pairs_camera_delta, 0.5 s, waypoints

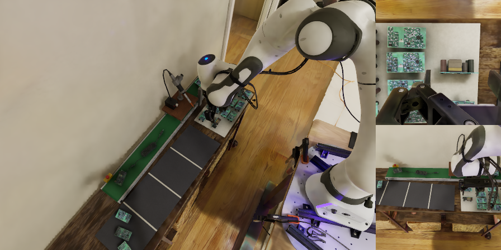R 145 -43 1096, 21 60 77, -57 72 -40, 76. Camera 993, 0 -51 -86

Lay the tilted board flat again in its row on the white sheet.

position x=-6 y=+5 z=+6 rotation rx=-1.1 ry=-0.4 rz=+0.3
